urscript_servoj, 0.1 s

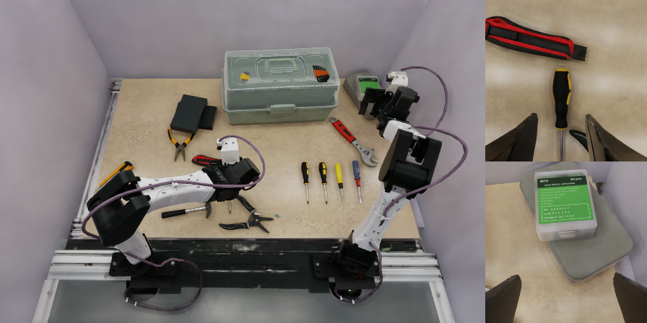R joints -19 120 78 18 -12 -6, 550 -483 120, 91 -11 -40, -12 -99 0, 92. L joints -57 94 56 -24 -41 -53, 265 58 88, 73 8 -67, 11 -99 0, 49. Camera -159 14 975, 48 -1 -88, 0 -100 1
servoj([-0.3358, 2.0863, 1.3652, 0.3074, -0.2098, -0.1112]) # right
rq_move(2) # right
servoj([-0.9939, 1.6442, 0.9838, -0.4165, -0.7217, -0.9180]) # left
rq_move(120) # left

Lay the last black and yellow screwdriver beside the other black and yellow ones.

servoj([-0.3377, 2.0059, 1.2936, 0.3038, -0.2433, -0.1217]) # right
rq_move(0) # right
rq_move(122) # left
